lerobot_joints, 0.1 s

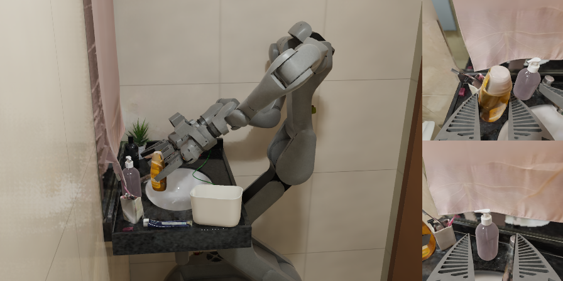R joints -81 -2 -35 -117 18 -51 -28, 605 88 148, 86 29 -42, 31 -95 -2, 90. L joints -36 69 162 -136 -100 -18 52, 562 253 155, 78 0 -62, 0 -100 0, 61. Camera 534 1786 836, -10 -93 -34, -99 10 0
{"right_j1.pos": -81.2, "right_j2.pos": -1.9, "right_j3.pos": -34.9, "right_j4.pos": -117.0, "right_j5.pos": 17.8, "right_j6.pos": -50.9, "right_j7.pos": -27.8, "right_grip.pos": 75, "left_j1.pos": -35.6, "left_j2.pos": 68.6, "left_j3.pos": 162.2, "left_j4.pos": -136.2, "left_j5.pos": -100.2, "left_j6.pos": -17.9, "left_j7.pos": 52.1, "left_grip.pos": 51}

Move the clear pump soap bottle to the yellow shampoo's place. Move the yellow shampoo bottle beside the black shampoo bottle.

{"right_j1.pos": -83.6, "right_j2.pos": -2.6, "right_j3.pos": -34.3, "right_j4.pos": -119.5, "right_j5.pos": 17.8, "right_j6.pos": -50.0, "right_j7.pos": -28.6, "right_grip.pos": 77, "left_j1.pos": -34.5, "left_j2.pos": 67.6, "left_j3.pos": 161.0, "left_j4.pos": -136.3, "left_j5.pos": -100.2, "left_j6.pos": -18.2, "left_j7.pos": 52.4, "left_grip.pos": 18}
